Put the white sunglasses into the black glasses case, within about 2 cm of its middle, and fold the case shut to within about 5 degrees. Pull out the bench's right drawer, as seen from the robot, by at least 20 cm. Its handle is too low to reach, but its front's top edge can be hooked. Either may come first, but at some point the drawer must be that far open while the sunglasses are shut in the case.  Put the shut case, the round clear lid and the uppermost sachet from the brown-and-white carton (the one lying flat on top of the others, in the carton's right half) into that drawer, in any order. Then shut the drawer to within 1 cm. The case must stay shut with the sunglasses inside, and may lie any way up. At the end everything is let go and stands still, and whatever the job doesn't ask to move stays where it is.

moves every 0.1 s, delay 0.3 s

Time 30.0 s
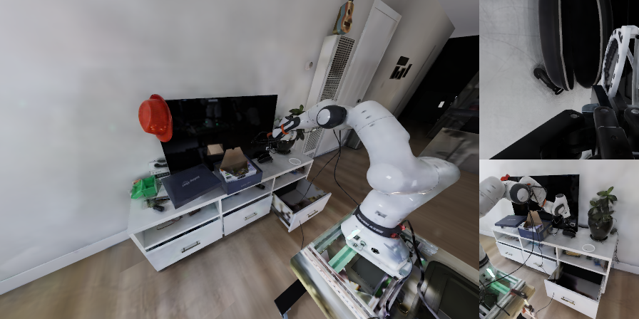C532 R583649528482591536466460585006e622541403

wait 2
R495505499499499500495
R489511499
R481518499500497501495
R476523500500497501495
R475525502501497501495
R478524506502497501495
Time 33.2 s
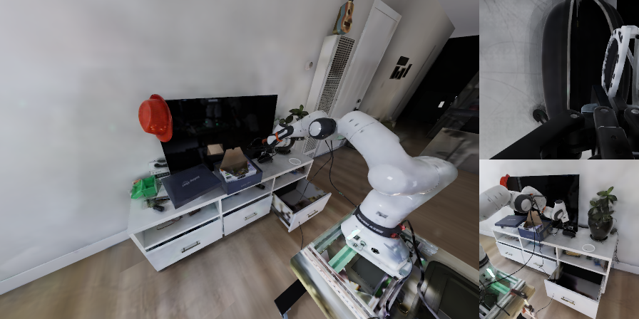C532 R573663529480591535462460583006e618556405

R500500498
R500500498
R501500498
R501500498
R501500498
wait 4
R501498500
R501502502
R502506503501500501495
R502510505
R502514506
R500518507
R498520509
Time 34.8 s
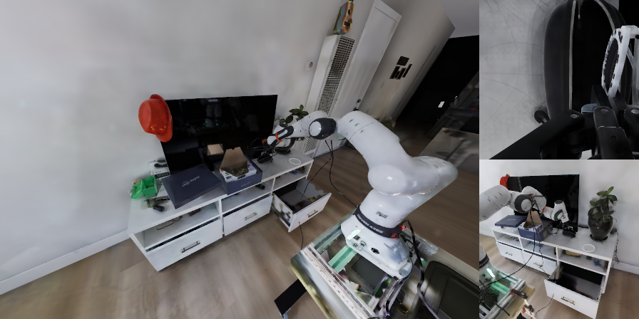C532 R574663528480591535462460583006e618556405

R496520511
R496520512
R496516511
R496515512
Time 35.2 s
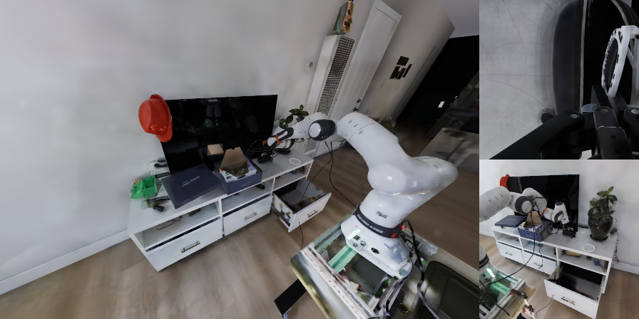C532 R574668528480592534462460584006e618559405

R495513511
R495513511
R495511509
R495512508
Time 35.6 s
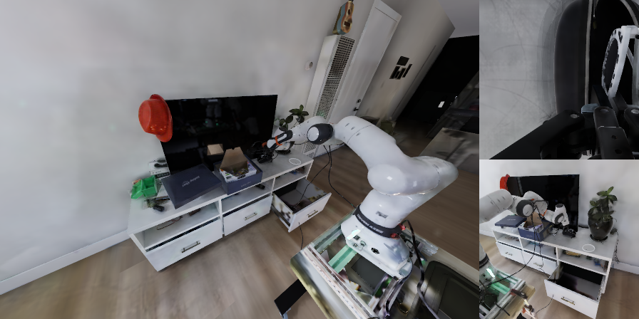C532 R574671529479591535463460583006e618563405

R495513507
R494513506
R494512505
R494509505
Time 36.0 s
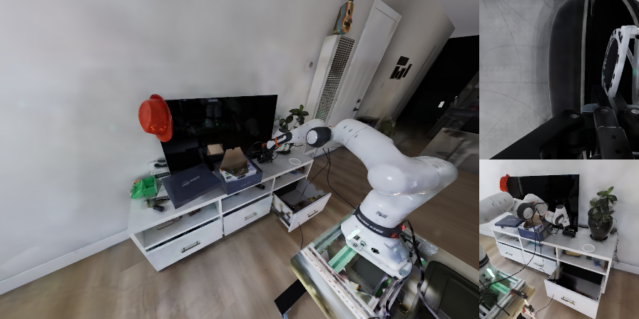C532 R574674531479591536463458583006e618568405

R495507504
R496505503
R496504502
R496504502
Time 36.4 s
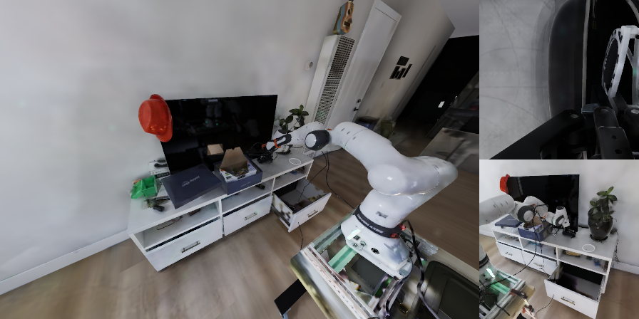C532 R574675532479591536463458583006e618572405

R496504501
R497501503
R498497506
R499493508
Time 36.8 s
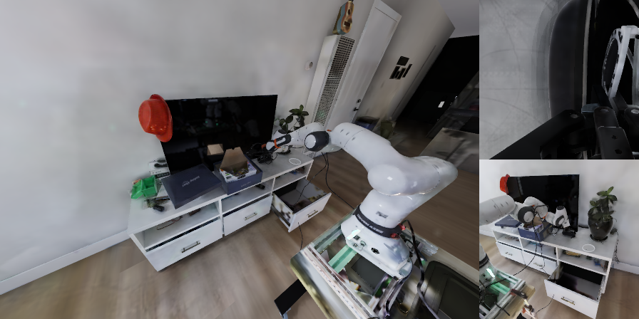C532 R573677531479591535463460583006e617574404

R500492507
R501494504
R501498502
R502500500
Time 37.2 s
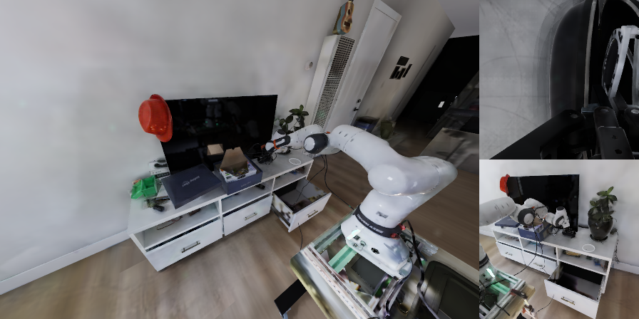C532 R572678531479591535462459583006e617576404

hold
hold
hold
hold
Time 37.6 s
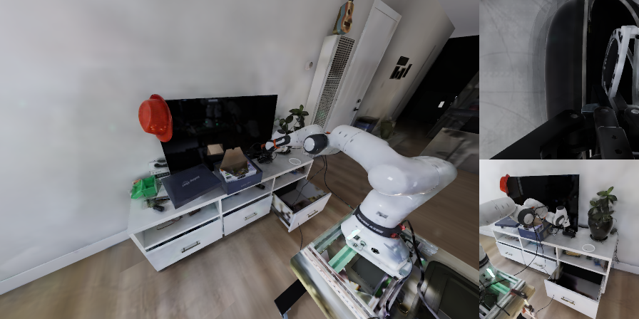C532 R572676532479591536462459583006e617576404

hold
R500500499501500500514
R500500499501500500507
R500500499501500500507
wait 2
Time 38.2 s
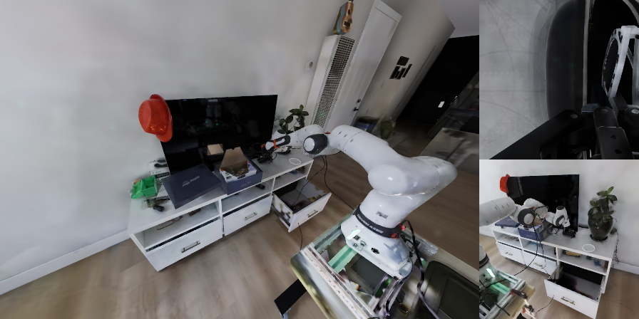C532 R573677532479591536462459583009e617576404

hold
hold
R500498499
R500498499
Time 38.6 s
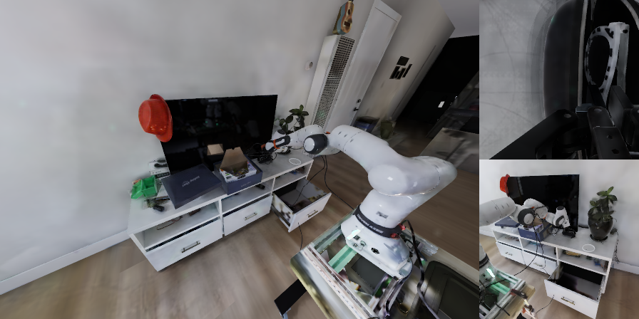C532 R572677532479591537462458583013e617576404

R500498499
hold
R502491496
R504483493
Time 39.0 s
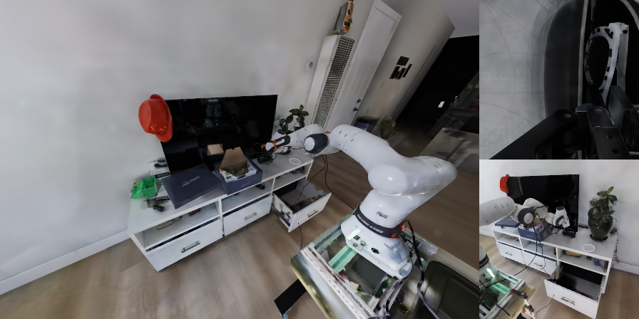C532 R572677532479591537462458582013e617575404

R507472488
R509464483
R502467476502502498540
R494472470505502496540
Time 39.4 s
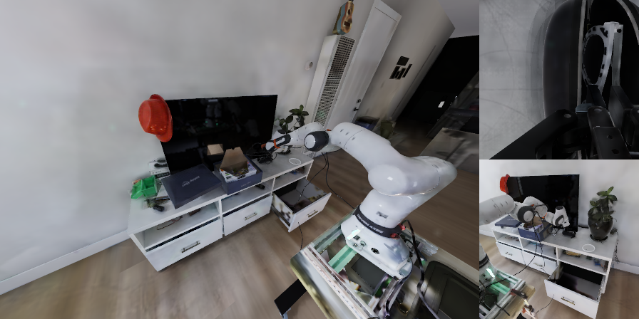C532 R573673532479590538462457582013e617568404

R484487467507503494540
R478498468507503494540
R478503473507502494540
R481505480507502495540
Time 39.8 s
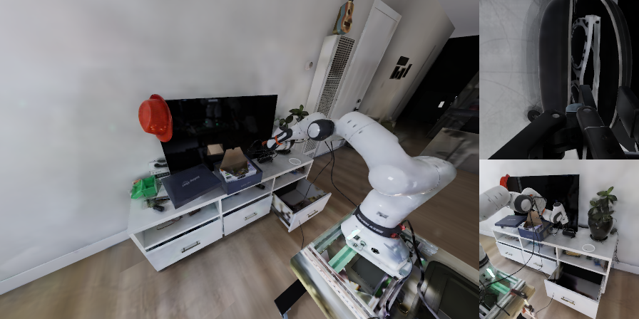C532 R573664528482588543462453580034e614555403

R484504486506502496535
R487503491504501498526
R486502493503500498518
R485502494503500499509
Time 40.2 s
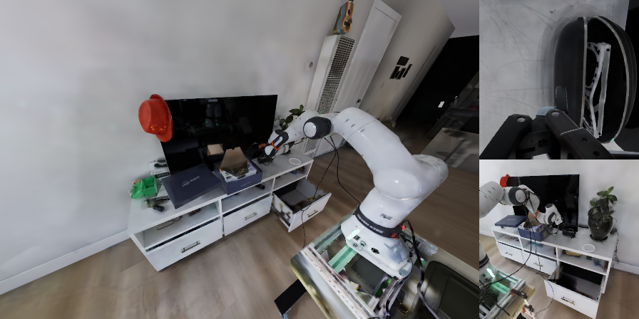C532 R568665521488586550461450577070e606549399

R484503494504500498500
R481504492504500498500
R480506492503500499500
R481506494
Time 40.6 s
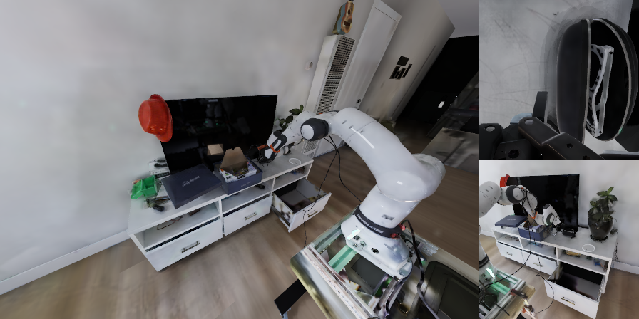C532 R568665520491584554460448575088e601549397

R483507496
R486507498
R486507499
R486507499
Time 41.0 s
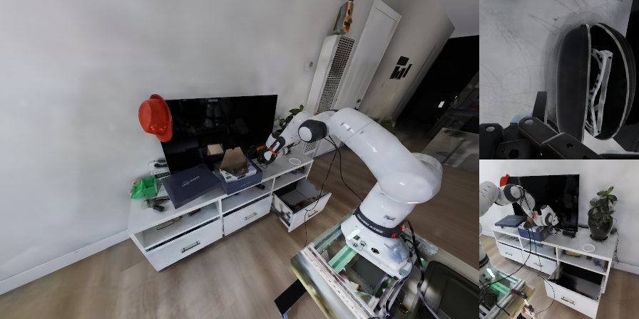C532 R566664518493583555460447575088e598549395

R484507498
R485507499
R489506500
R493504503
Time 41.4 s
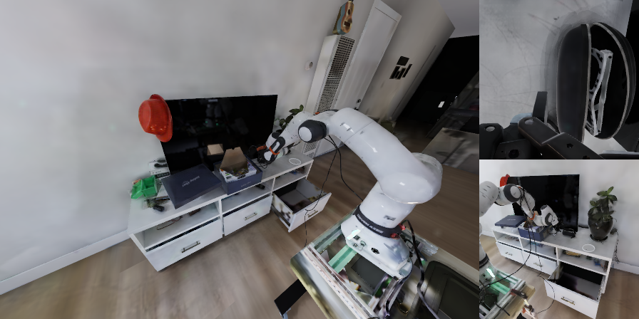C532 R565665518493583556460447575088e597549395

R497502505
R499501505
R501500504
R502499503
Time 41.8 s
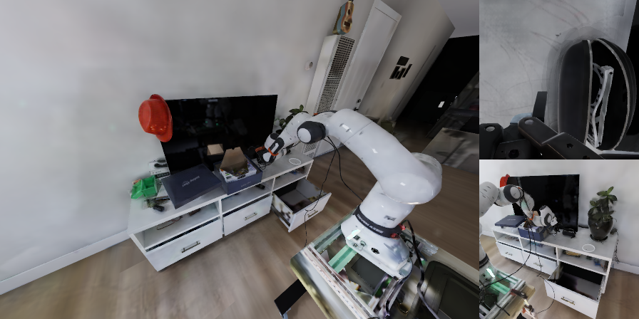C532 R562666517492583555460446574088e596550394

R503499502
hold
hold
R499501498
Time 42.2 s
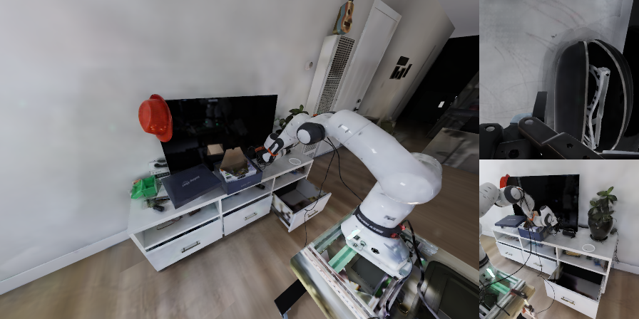C532 R562666518492582556460446574088e596551395

R499501498
R499501498
R499500498
R499500498
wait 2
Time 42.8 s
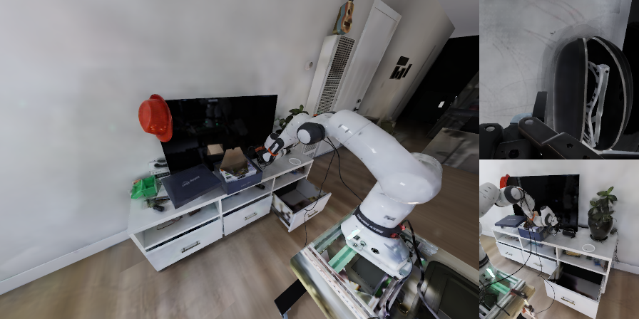C532 R563666518492582556460446574088e597551395

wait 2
R496508500500497501500
R491516501499495504500
R487525504499493506500
R486530510500493507500
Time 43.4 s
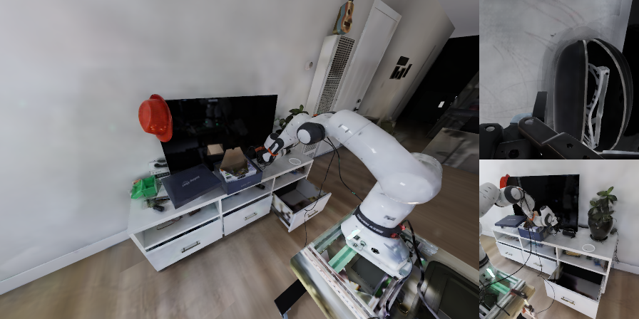C532 R562666518491583556460446574088e598552396

R489529516501495506500
R490528520502497504500
R492525522503498502500
R493523522502498501500
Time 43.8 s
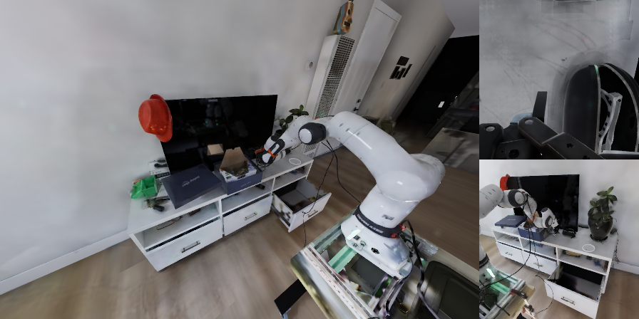C532 R559674517484584552459446574088e601557398

R498518520
R503512518
R505507515
R506505512
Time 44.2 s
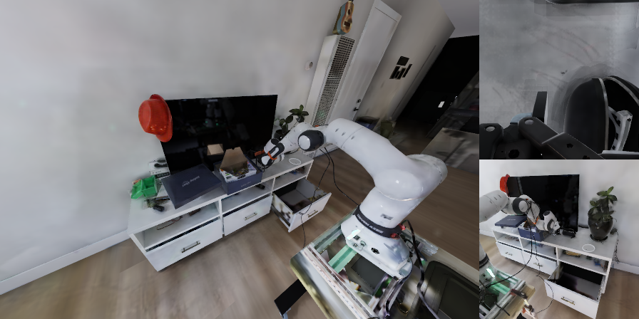C532 R557680522481583553459444572088e604567400

R505505510
R504505508
R502505505
R500505503
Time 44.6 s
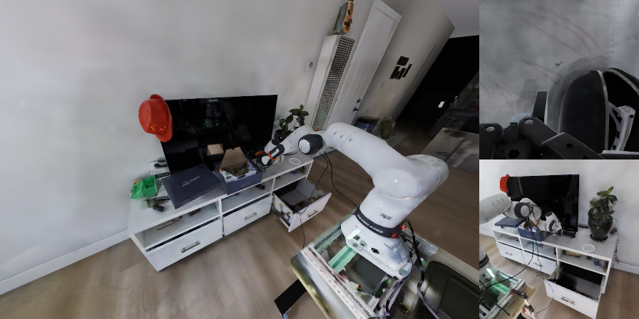C532 R560681526481582554459443572088e607572401

R499505501
R497504502
R497503503
R497502505499499499492
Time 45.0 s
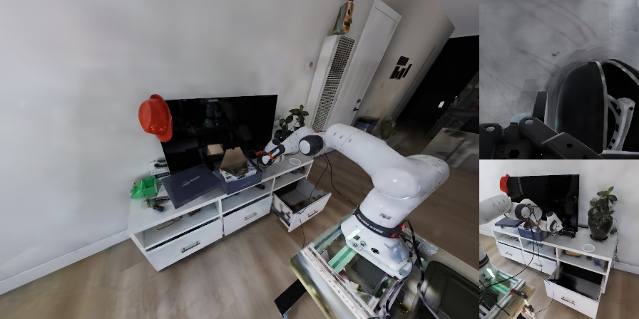C532 R561681527481582554459443571088e608573401

R497502506499499499492
R498503504499499500487
R498503503500499500493
R498503502500499500495
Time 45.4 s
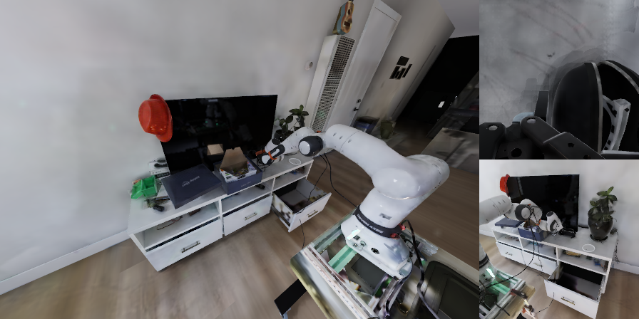C532 R560681528481582554459443572079e608574401

R499503502
R499503501
R499503501
R499503501
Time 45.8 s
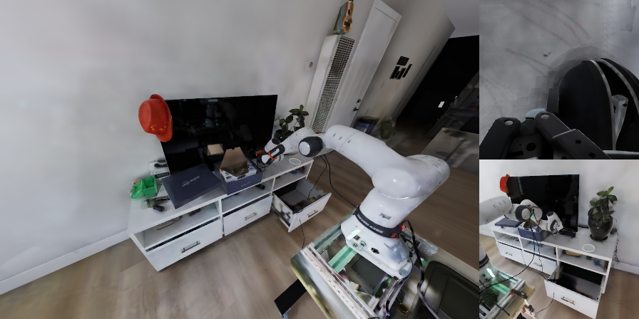C532 R560681528481582554459443572072e608575401

R499502501
hold
hold
hold
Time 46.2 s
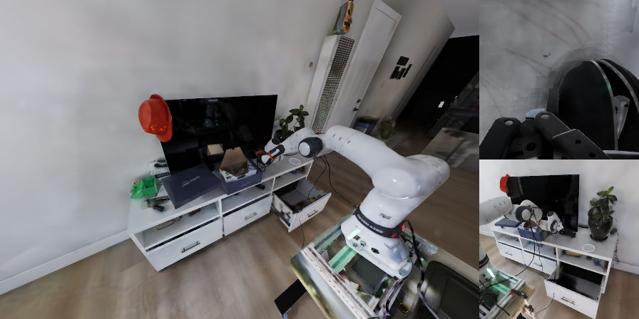C532 R560681529480582554458443571073e608576401

hold
R500500499500501500460
R500500499500501500460
R500500499500501500460
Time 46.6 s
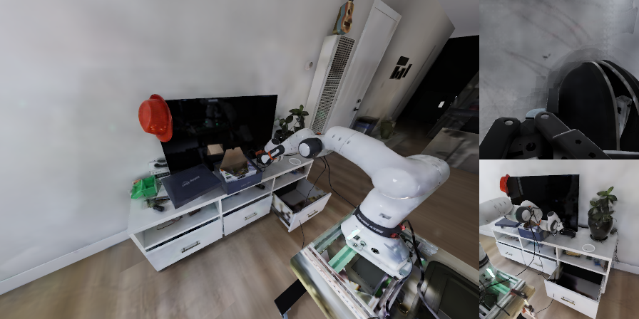C532 R560682529480582554458444571073e608577401

R501503497499501500460
R501503497499501500460
R501503497499501500460
R501503497
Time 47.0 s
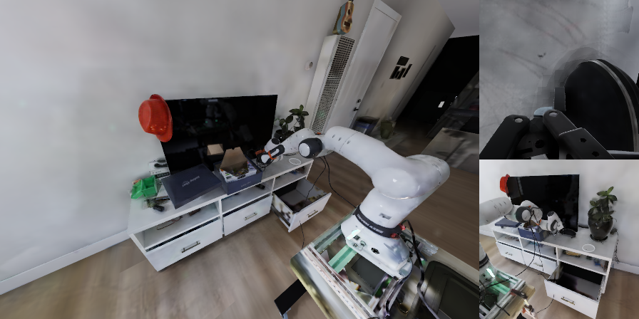C532 R560681529480582554458443571064e608577401

R501503497
R501503497
R501503497
R501503497
R501503497
R501503497
R501503497
R501503497
R501503497
R501503497
R501503497
R503494492
R505485486
R509470475
R513456467
R522447456497499499490
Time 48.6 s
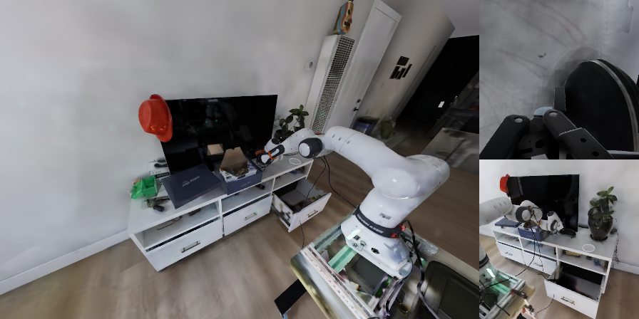C532 R560681529480582554459443571064e608575401

R530442448494499500490
R544448433489498500490
R554458419485498501490
R560467408483496501490
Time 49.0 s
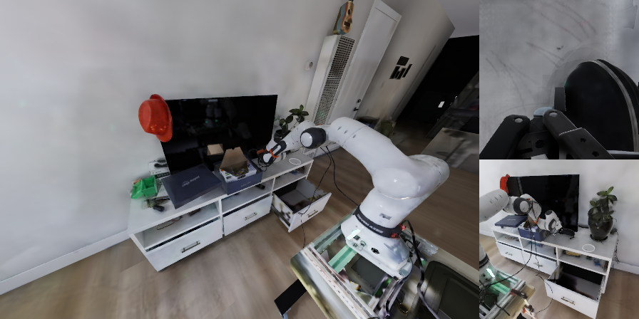C532 R564673521481583552460445573064e610558401

R561471403483494501490
R560476407483494502490
R558480413484494504490
R557496425486495506490
